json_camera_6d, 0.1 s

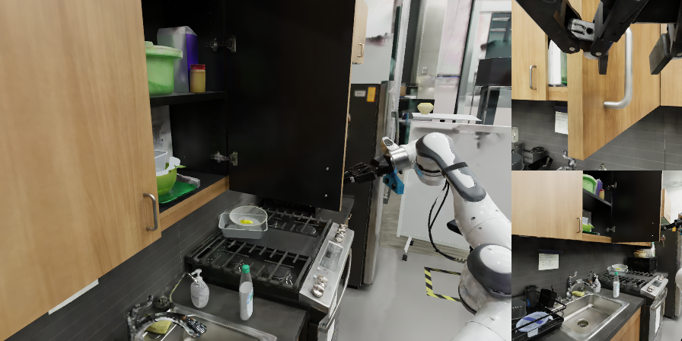R 307 31 1154, -93 35 11, 1 -26 97, 46. Camera 951, 0 -96 -28
{"arm": {"position": [0.307, 0.031, 1.154], "rotation": [-0.364, -0.902, -0.233, 0.015, -0.255, 0.967], "gripper": 0.046}}

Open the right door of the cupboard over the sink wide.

{"arm": {"position": [0.312, 0.025, 1.158], "rotation": [-0.340, -0.903, -0.263, -0.012, -0.276, 0.961], "gripper": 0.050}}
